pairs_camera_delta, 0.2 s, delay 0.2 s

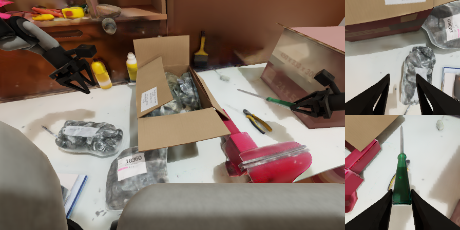R 464 -34 531, -51 7 86, 73 -50 47, 31. L -283 -96 479, 42 64 64, 0 71 -71, 45. Base. Camera 517, 0 -70 -72

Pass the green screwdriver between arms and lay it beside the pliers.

R: position x=+23 y=+36 z=+30 rotation rx=-0.3 ry=+1.5 rz=+2.6 grip=-31 | L: position x=+2 y=-7 z=-2 rotation rx=+0.9 ry=+0.2 rz=+0.0 grip=+1 | base forward=+0 left=+0 turn_left=+0.0
